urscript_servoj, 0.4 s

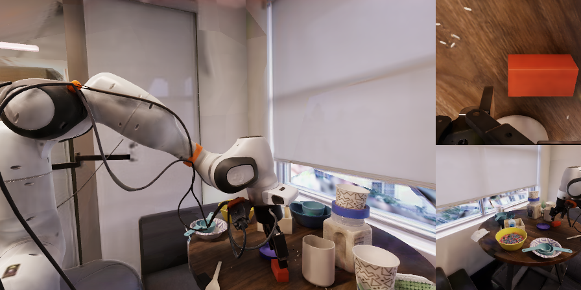R joints 3 -2 -14 -127 -6 137 18, 564 -112 54, 19 -8 -98, 40 92 0, 80. Camera 172 -554 407, 43 90 -7, 90 -44 -2
servoj([0.0581, -0.0292, -0.2385, -2.2122, -0.1079, 2.3872, 0.3224])
rq_move(19)

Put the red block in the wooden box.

servoj([0.0550, 0.0058, -0.2392, -2.2338, -0.0983, 2.4439, 0.3083])
rq_move(18)
